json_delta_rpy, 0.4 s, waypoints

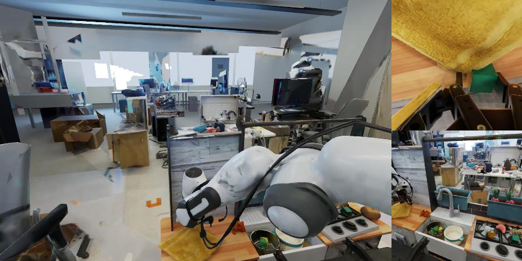R 688 387 26, 29 1 -96, 17 98 6, 45. Camera -41 463 711, 95 -13 -28, -14 -99 0

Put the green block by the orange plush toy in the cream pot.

{"arm": {"position": {"x": 2.4, "y": 2.3, "z": -2.9}, "rotation": {"roll": 0.8, "pitch": -0.3, "yaw": -0.4}, "grip": 0.04}}
